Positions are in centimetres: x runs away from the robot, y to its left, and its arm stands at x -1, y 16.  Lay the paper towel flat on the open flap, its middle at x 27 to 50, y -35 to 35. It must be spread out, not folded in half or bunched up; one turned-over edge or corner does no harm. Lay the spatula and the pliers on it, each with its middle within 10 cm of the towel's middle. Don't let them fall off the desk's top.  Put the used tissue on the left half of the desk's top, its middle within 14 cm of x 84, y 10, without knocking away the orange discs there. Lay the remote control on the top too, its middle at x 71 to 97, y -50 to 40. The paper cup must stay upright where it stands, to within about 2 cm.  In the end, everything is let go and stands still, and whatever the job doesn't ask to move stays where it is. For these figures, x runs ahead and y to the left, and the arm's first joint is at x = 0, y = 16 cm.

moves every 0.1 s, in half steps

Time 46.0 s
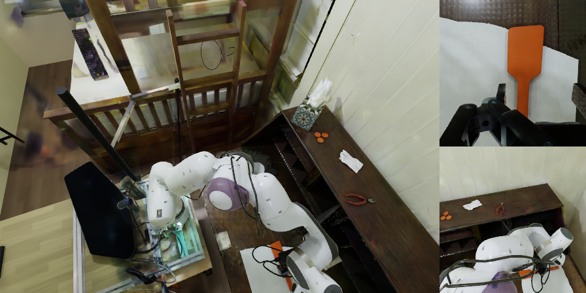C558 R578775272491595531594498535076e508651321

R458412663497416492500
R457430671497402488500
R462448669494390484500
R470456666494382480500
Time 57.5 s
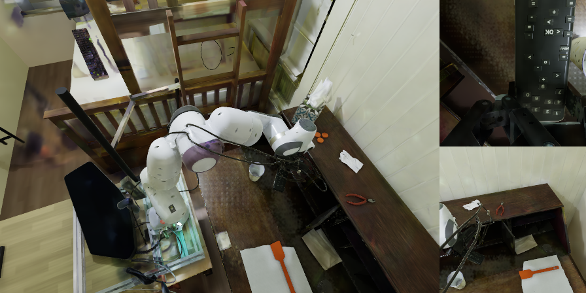C558 R583747374500600495407502537055e480630344

hold
hold
hold
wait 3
R506474497498492502490
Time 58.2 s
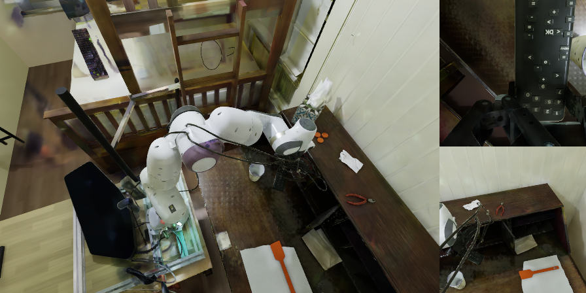C558 R583746374500600494407502537055e480630344

R510446497498484502490
R524398496500466502490
R532362495502450502490
R556344496504436502490
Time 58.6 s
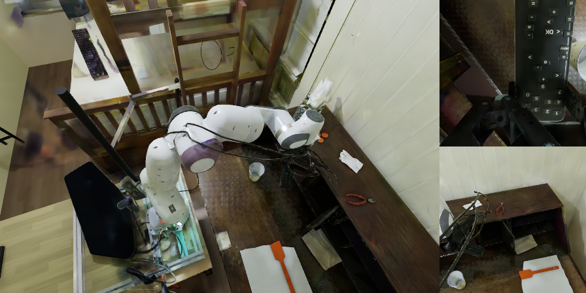C558 R587733374499600493403501523055e479629343

R578342498504426502490
R605378506502426502490
R626416516502428502490
R639470524502436504490
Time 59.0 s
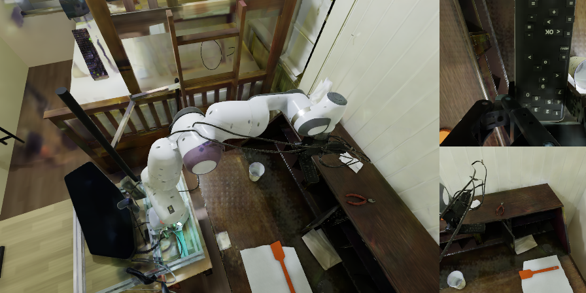C558 R599711373502600493401502489055e483632343

R646508534503442506490
R636538537505452506490
R624552538507460505490
R600562534509474505490
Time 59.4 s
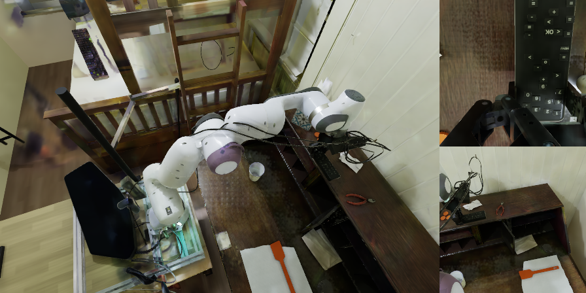C558 R615715375502599490405499468055e498645348

R582564532510482503490
R561560526512488501490
R545554524512492501490
R530542521512494501490
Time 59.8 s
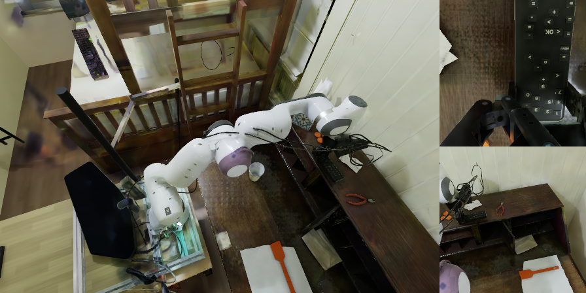C558 R622724377501599489406497465055e507656350

R524534520514494501490
R522526518514494501490
R520524516514494499490
R519516514514494499490
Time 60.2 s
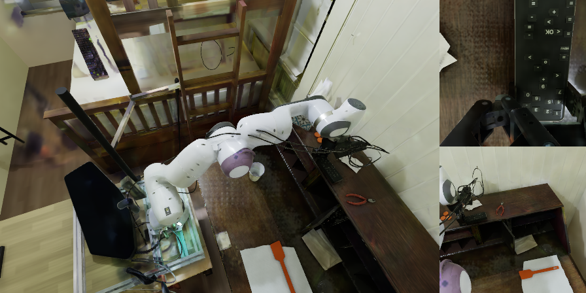C558 R623728377500599488406496465055e508658351

R517512514514494499490
R518506516514494499490
R518506516514494497490
R518504516514494499490
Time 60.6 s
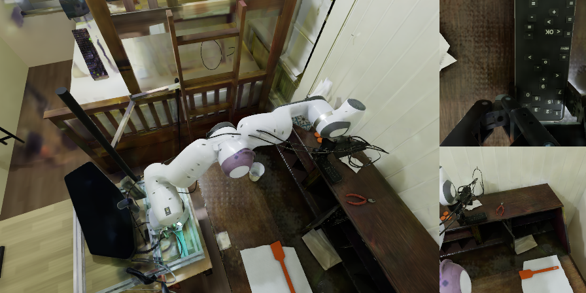C558 R623729378500599489406496465055e508659351

R517506514514494499490
R515506511512496499490
R513504505508498497490
R506502503
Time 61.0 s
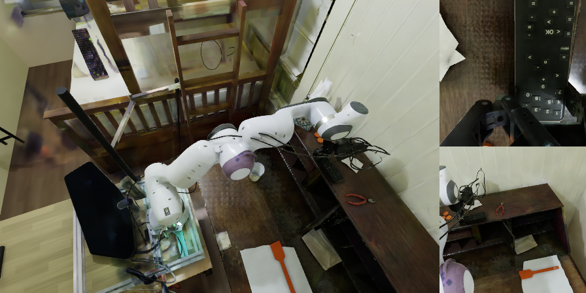C558 R626729379501600494407499463055e509660350

R501500506
R496500504
R496502502
hold
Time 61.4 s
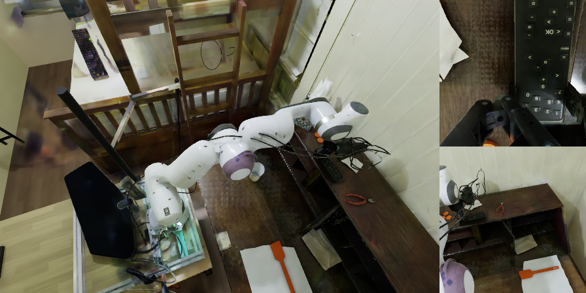C558 R626729379502600495407500463055e509660350

hold
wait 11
R498498498500500502523
R498498498500500502523
R498498498500500502523
